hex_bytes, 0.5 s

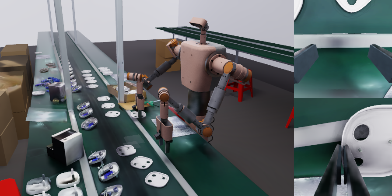R -51 802 1815, 0 100 0, -19 0 98, 2. L 95 766 1316, 2 100 0, -33 1 94, 78. Camera 843, 0 34 94, 100 0 0

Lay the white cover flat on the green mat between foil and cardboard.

3939748FD8108015FCFFF800800800800800800000
